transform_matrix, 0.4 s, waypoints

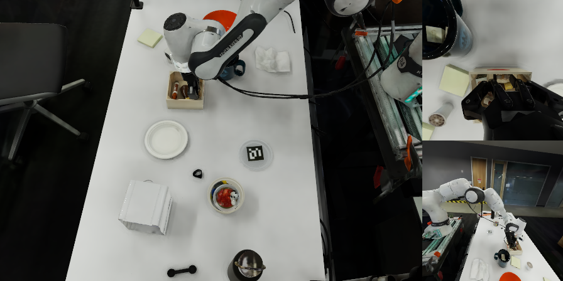R 670 -107 31, -14 2 -99, 10 99 0, 41. Camera 659 591 1012, -3 -45 -89, -100 6 0
matrix: -0.985 0.101 -0.138 0.670 0.099 0.995 0.018 -0.107 0.139 0.004 -0.990 0.031; gripper: 0.041

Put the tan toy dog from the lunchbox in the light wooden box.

matrix: -0.985 0.101 -0.142 0.670 0.099 0.995 0.019 -0.108 0.143 0.005 -0.990 0.032; gripper: 0.056
